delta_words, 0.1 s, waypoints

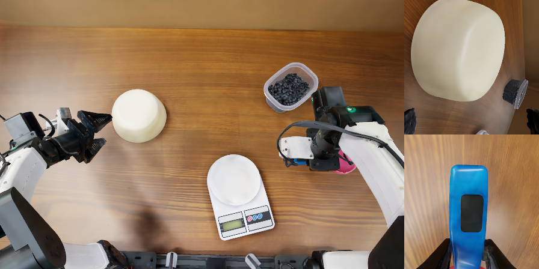R 293 725 194, 14 99 -2, 4 1 100, 22. L -262 717 273, 57 57 59, 38 -82 43, 88. Camera 827, 0 94 34, 100 0 0

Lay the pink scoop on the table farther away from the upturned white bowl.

R right 35 down 46 near 48 tipnear 1 cw 12 close 7 L up 1 tipaway 0 open 1
